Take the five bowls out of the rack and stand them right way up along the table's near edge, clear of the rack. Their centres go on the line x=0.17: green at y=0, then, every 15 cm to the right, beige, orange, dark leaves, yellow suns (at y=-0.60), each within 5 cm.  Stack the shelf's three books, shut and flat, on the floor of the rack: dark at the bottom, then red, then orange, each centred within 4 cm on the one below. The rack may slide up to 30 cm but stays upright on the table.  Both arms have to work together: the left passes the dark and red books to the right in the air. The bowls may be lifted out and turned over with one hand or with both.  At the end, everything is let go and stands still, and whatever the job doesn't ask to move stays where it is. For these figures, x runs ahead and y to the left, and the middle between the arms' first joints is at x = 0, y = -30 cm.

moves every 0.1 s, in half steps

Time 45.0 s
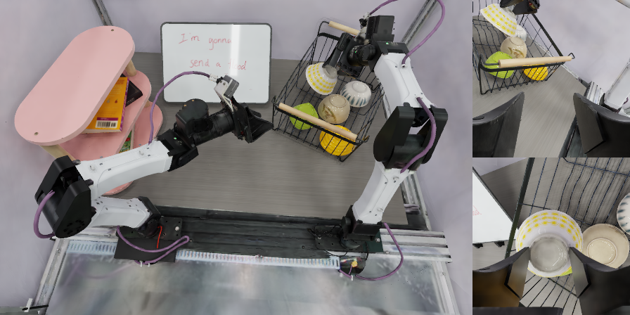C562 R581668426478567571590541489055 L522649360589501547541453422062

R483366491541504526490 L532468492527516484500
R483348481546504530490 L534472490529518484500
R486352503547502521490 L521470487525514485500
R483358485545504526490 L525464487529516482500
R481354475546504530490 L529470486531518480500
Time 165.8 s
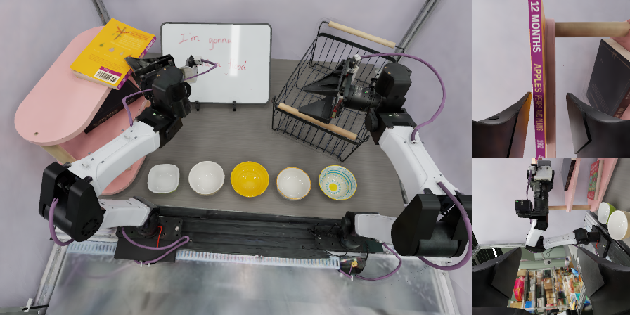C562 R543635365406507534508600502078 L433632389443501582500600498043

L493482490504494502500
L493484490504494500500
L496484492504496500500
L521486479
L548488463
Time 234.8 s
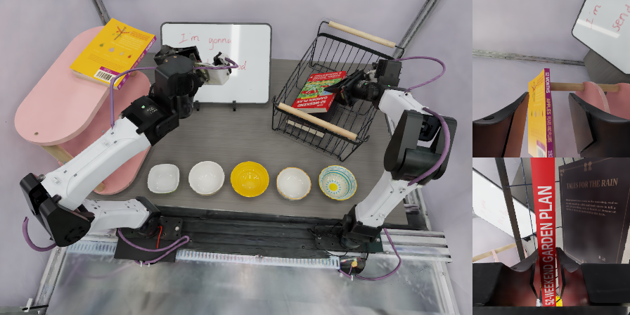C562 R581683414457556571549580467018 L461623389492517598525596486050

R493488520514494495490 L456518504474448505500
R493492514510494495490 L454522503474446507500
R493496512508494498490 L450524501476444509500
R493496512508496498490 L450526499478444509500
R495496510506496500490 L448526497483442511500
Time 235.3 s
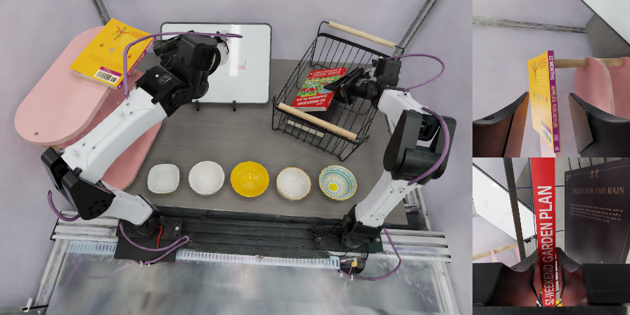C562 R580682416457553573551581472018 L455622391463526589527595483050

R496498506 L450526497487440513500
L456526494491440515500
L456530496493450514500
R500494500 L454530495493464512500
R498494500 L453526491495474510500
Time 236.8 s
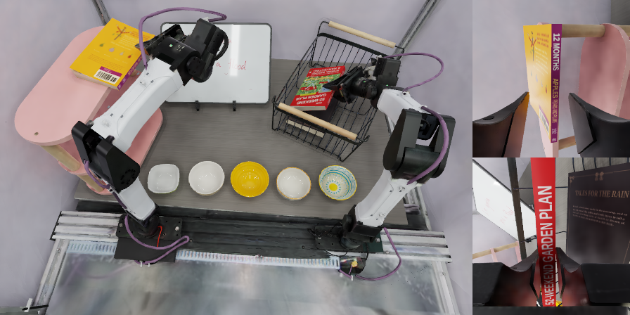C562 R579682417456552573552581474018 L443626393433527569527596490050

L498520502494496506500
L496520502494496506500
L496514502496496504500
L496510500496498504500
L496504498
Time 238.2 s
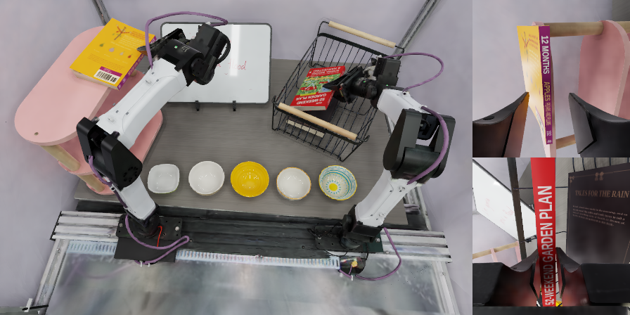C562 R579682417456552573552581474018 L443629394430526567524596488050

R500516500 L486496501
R500532500 L474496505500502496500
R500546500 L464496510502502494500
R500556500 L463496516503506490500
R500564496 L471500522503508488500
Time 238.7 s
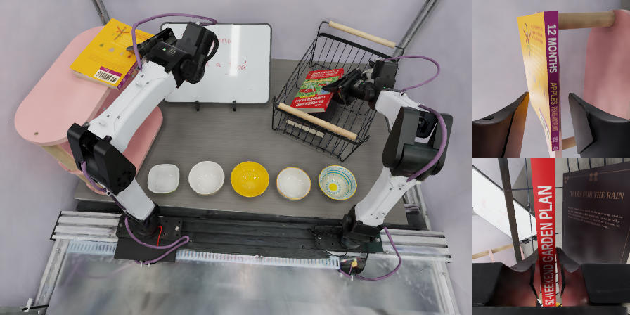C562 R580686417456553573551581473018 L435629393428526564523596487050

R500564496 L475504527501512488500
R500546498 L491502527501512488500
R500526498 L503504524501512490500
R512518493499502490540 L515502519503512490500
R521522487497502482540 L517504517503510490500
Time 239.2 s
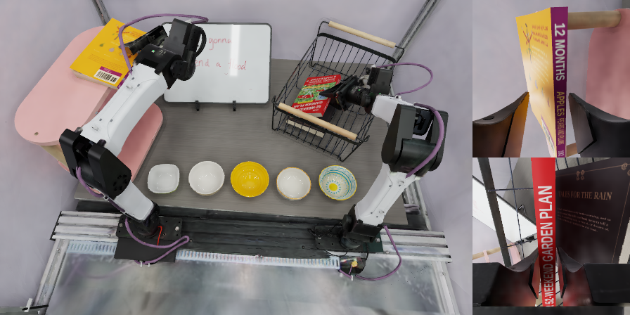C562 R580692417456553572552581472037 L431629395429528565524596486050

R529530480491502474540 L515504515503508490500
R537536476486502467532 L515504513505508490500
R543536474482504461528 L513502511506506492500
R547530475482504459519 L508500508504504494500
R547508475484504463500 L504500504
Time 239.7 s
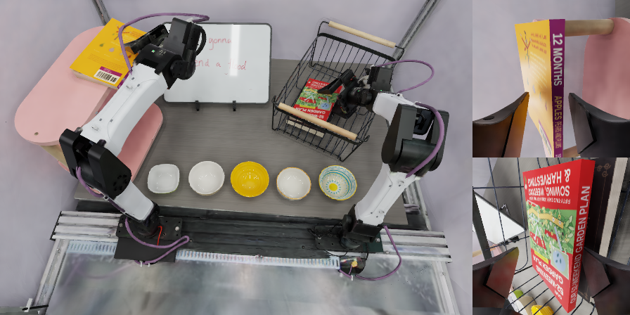C562 R583696415463563568563571469086 L432629396432529567527595486050

R543488474486504469500
R535484476489504477500
R529472476493504484500
R525468481495504488500
R521466481498504492500
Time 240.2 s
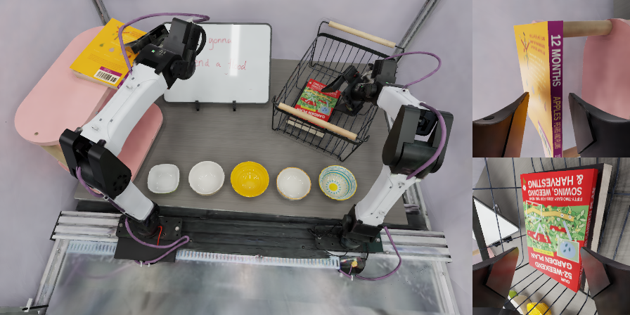C562 R586692414467567566568566467086 L433630396433530568528595486050

R519472481496504492500
R517482477496504494500
R515486477494502494500
R515486477496502494500
R513482479496502496500
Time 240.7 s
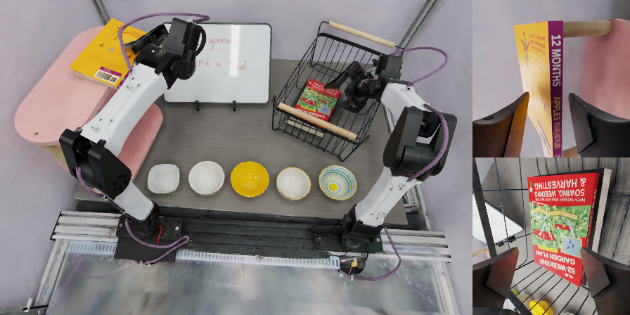C562 R587688414468567567568566467086 L433630396433530568528595486050

R511484479
R511488481
R509494481496502496500
R509498481496502496500
R511498481496502496500
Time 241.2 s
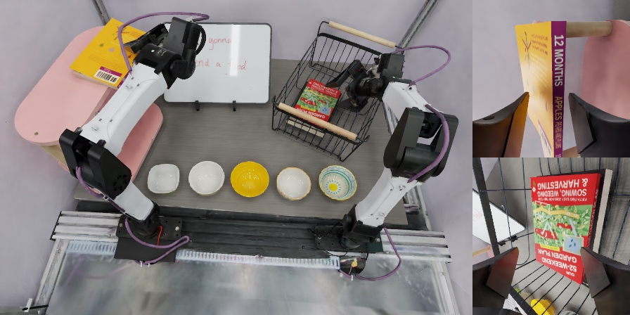C562 R587686414467567567567566467086 L433629397433530568528595487050

R509498481496502494500
R509500483496502494500
R507504488
R506510492
R506514496
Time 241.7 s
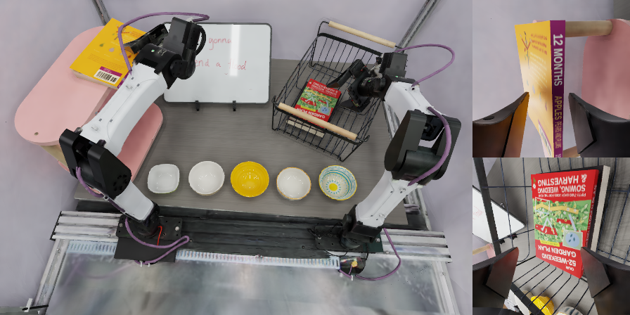C562 R588684412468568567568565466086 L433629396433530568528595486050

R506512498
R504510500
R502510500
R500508500
R500508500
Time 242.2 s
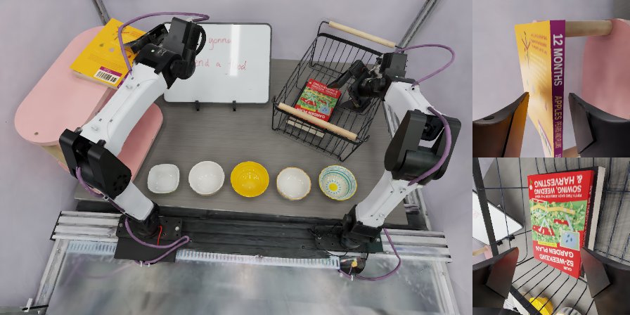C562 R589685412470569566569564465086 L432629396433530568528595486050

R498506498
R498506498
R498506498
R498506498
R498506500
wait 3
R478482495500490508500 L502492500502500504484
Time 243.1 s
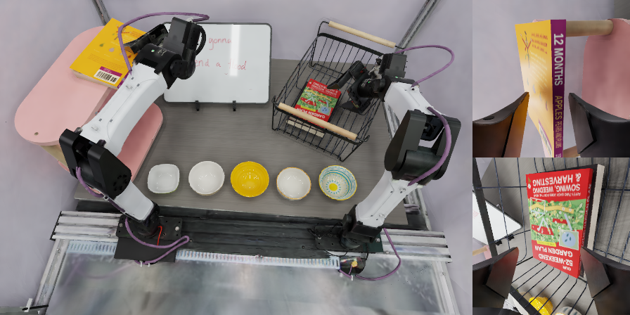C562 R589686411470569566569564465086 L432629396432530568528595486050

R455462488499482514500 L504486500504500508484
R433442480499474520500 L504478500507500512489
R439440483501476518500 L506480500507502510500
R429426484503472518500 L508480498507502512482
R421420478503468520500 L508478496507502514481
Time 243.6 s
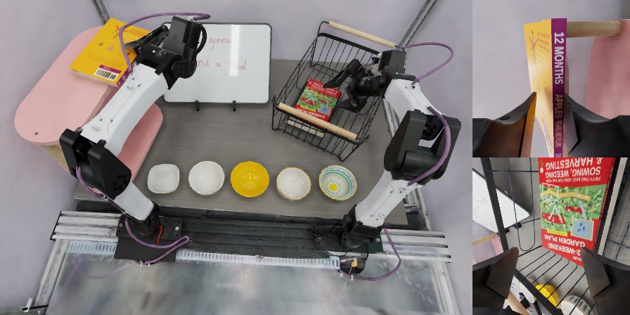C562 R584682409461568562566568468086 L432627397431525568524596489030

R410408473503464524500 L508474494507502516486
R425420478505470520500 L506474492509502512500
R424420472503470520500 L504478492506502508483
R422418468501468522500 L501484490506502504483
R414406465503464524500 L502490492504502504487
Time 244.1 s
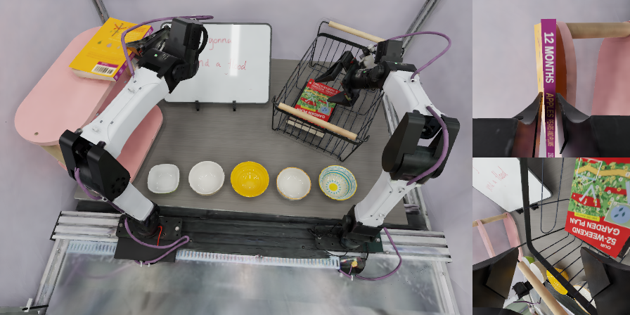C562 R573673407446564555563574476086 L433624397430520568519598491013

R426418470503470520500 L504496492502502504487
R412412461501464524500 L521462487502506502488
R399402451498458528500 L541426482502508502490
R393394450498454530500 L543422482504516500490
R395402450498454530500 L535440484508520500490
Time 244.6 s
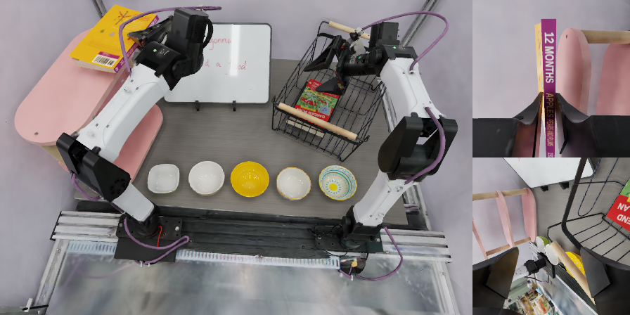C562 R557655402428554544556582492086 L439614395435517574519598494013

R405424449492458529500 L523482489502524506490
R431450456489468523500 L516494495500520506490
R432448458489470523500 L522484499506526500490
R429440456491468525500 L528476504510532495490
R419426454493464526500 L534482504510538495490
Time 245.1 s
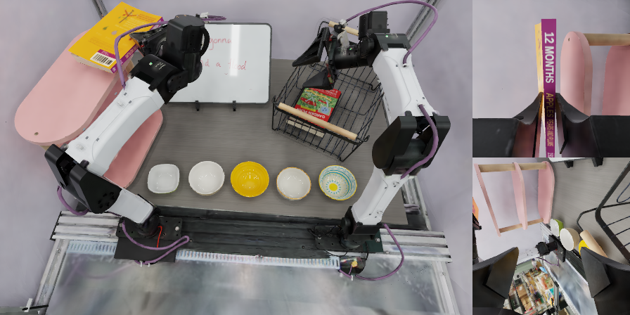C562 R545646397417546530548588499086 L442613392443515581515599493013

R432438460495470522500 L530484506508532498490
R433438456493468522500 L533482508510534495490
R433438454491468525500 L535482510510536495490
R423428452491466527500 L541484510510540497490
R435442455491470523500 L536484508510536495490
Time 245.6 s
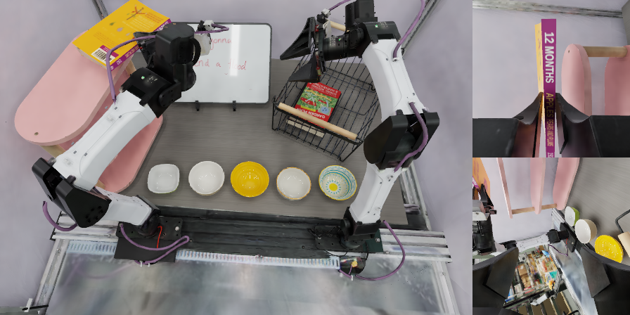C562 R533636393409537516539592507086 L445611391457512589514599493013

R435440451489470523500 L538480508512536495490
R435436453489470523500 L540478508512538495490
R427430452489466525500 L544480508512542495490
R437440453489470523500 L540480508512536495490
R460458462487478517500 L546476503514544495490
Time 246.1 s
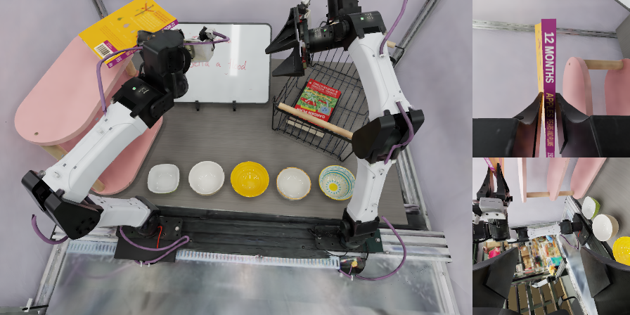C562 R522627389404529504529595513086 L448610390471510595514599494013

R484476471485486511500 L554474501518552495490
R495482480488492509500 L562476497520562495490
R495484482490492507500 L566470492522566493490
R495486484490494507500 L568468490524568493490
R495486484492492506500 L569468488524568493490
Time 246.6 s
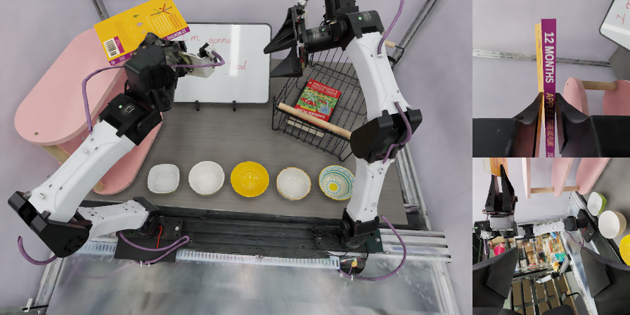C562 R521626386404527500526596511086 L455609387501504600514599496013

R497488486492494506500 L569476482526568493490
R497490490494496504500 L571480476526568493490
R498496492 L572486464528568492490
R498498496 L572488456532570492490
L567498444534568490490
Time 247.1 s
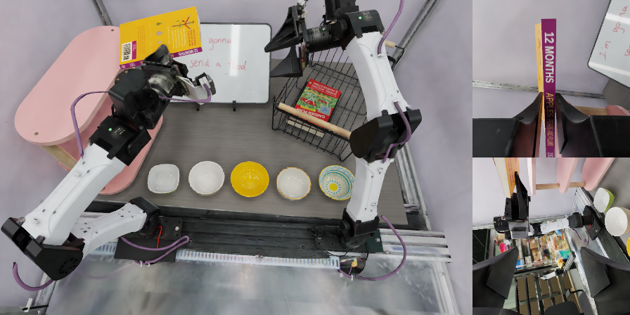C562 R521624385403524497524597508086 L462615381533498594515599497013

L564504434534566490490
L557492441532554490490
L561490439534556490490
L561494441536556490490
L551490453530548490490
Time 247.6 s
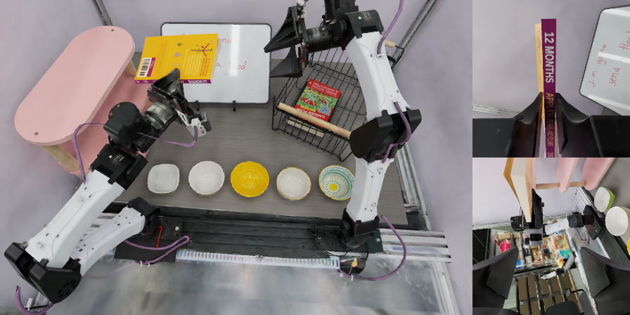C562 R520624385403524497524597508086 L469623372555490583517599501013

L554492455530550492490
L560482455532556492490
L568492456532562492490
L574496456530568494490
L580488460530570494490
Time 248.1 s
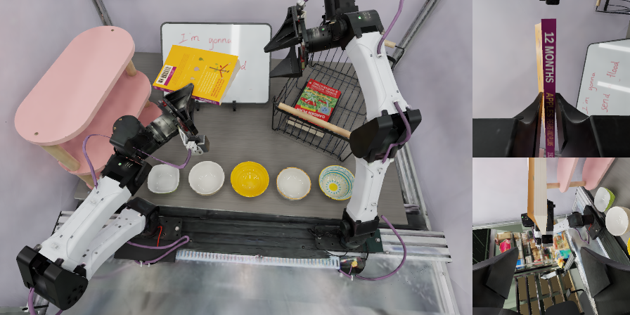C562 R520624385403524497524597508086 L477631367574485565518598503013

L582486463532572496490
L562478467528556496490
L554476465528552496490
L546472465528548496490
L544478470526546497490
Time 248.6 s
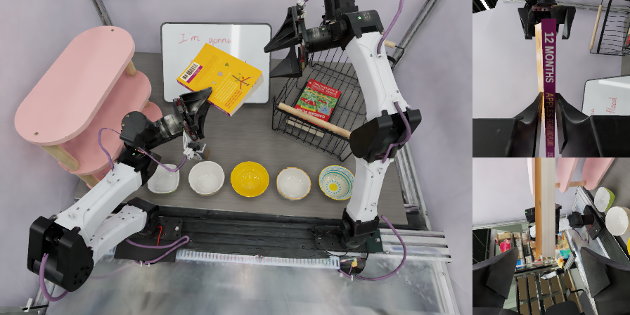C562 R520624385403524497524597508086 L489633366591480537520598505013

L533488476520536499490
L527488474518532499490
L521486475518528499490
L521492481516526499490
L519498487512524501490
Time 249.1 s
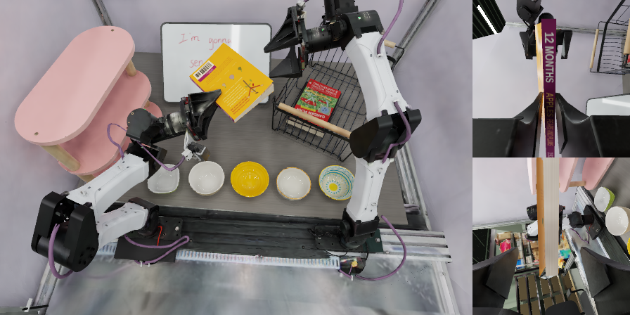C562 R520624385403524497524597508086 L493634364595478523521598507013

L519498487512524501490
L517496487512524501490
L515492487512520499490
L509488487510516499490
L503482488510510497490
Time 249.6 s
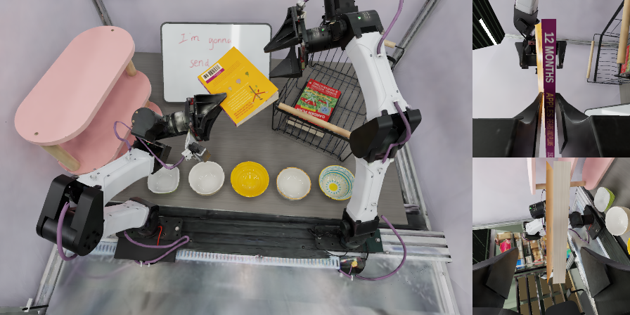C562 R520624385403524497524597508086 L496637364597479514521598506013

L501482490510508499490
L502484494508506500490
L502488494506506500490
L502486496506506500490
L500488496506506500490
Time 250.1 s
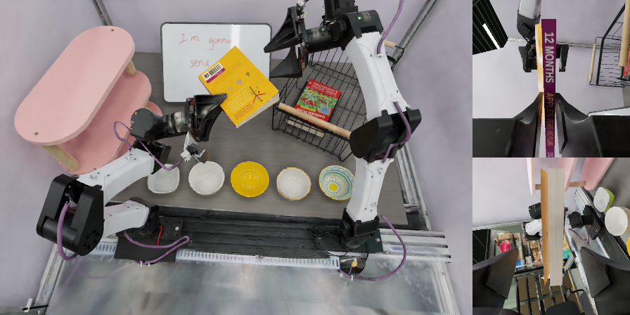C562 R520624385403524497524597508086 L496635362597478510521597508013

L500490500
L498490502
L500492500
hold
hold
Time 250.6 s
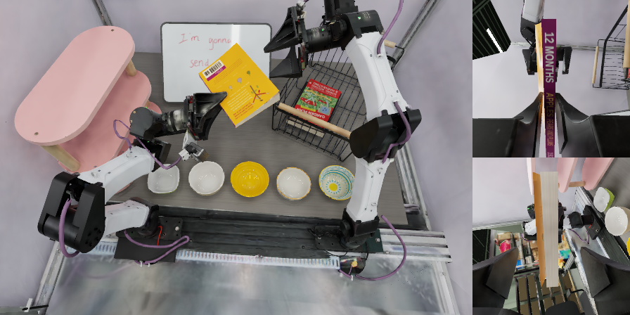C562 R520624385403524497524597508086 L496634362597477508522597510013

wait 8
R475508485502498500500
R448518473502496502500
R451514475
R441506475508496504500
R439504485512500503500
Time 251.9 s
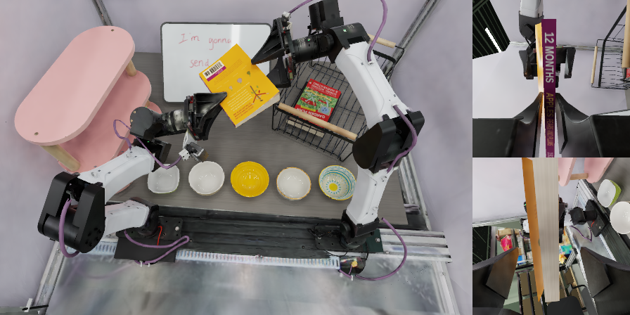C562 R513628379403525492524597506086 L497634362597478508522597509013

R454510493508502502500
R466508500506502502460
R482502509508504504460
R495502512506504502460
R499502512504504502460
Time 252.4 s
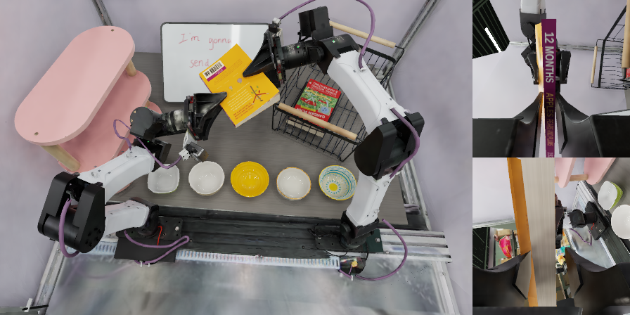C562 R507631377403525492524597507036 L497634362597478508521597509013

R499494510506502502460
R500496508504502502472
R500496508504502502486
R500496508504502502486
R500496506504502502486
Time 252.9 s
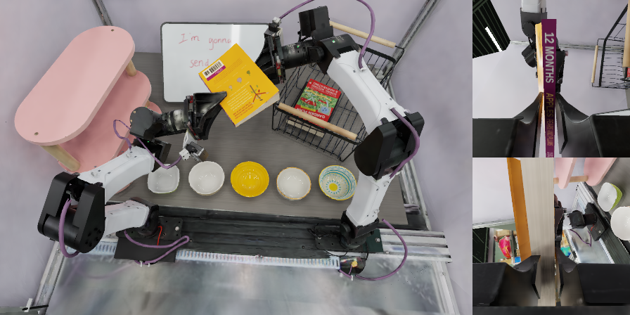C562 R507631377403524493524597508015 L496634362597477509522597509013

R500496506 L500502500500500500538
R500496506 L500502498500500500538
R502496504 L500502498500502500533
R502496498 L502506500
R502496496 L502510502
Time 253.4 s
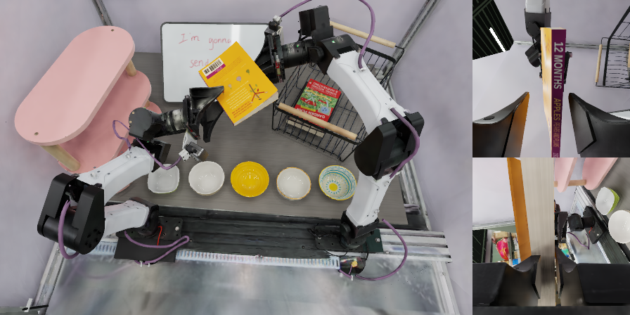C562 R506631378403525495524597509015 L496633362597476509523597511050

R502496494 L504512502494502502500
R502496494 L504514504494502502500
R525484509 L492526496494502502500
R549474523 L477536491494502502500
R558466529 L473540485494502502500
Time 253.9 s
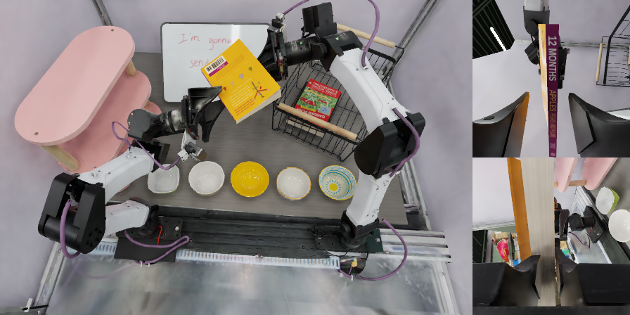C562 R509627380403525497524596511015 L494634362596476510523597512050

R572486538500506502490 L481538485494504504500
R576522532494514500490 L493524482496506502500
R572540526490516499490 L499516486498506502500
R576534528498522500490 L499518488496504502500
R576512532510526501490 L500522492494504504500
